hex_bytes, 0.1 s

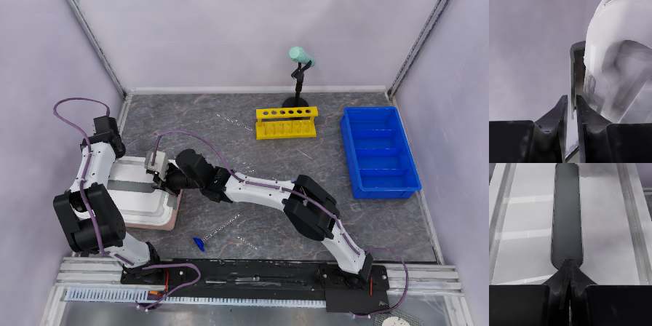R -299 794 384, -96 26 11, 10 -3 99, 0. L -530 806 413, -76 66 2, 65 75 -6, 8. Camera 967, -3 87 50, 100 4 0

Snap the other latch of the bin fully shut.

800800800800800800FFF7F880E7D2800800800CAC
